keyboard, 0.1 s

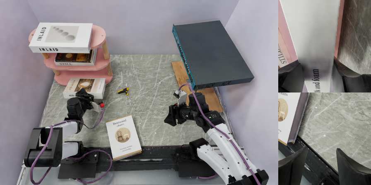R 170 803 338, -64 66 40, 74 38 55, 53. L -310 851 510, 15 34 93, -2 94 -34, 41. Camera 966, 1 85 52, 100 -2 0

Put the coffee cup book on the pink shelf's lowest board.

R> x1 L> a8 f3 w12 q1 x10
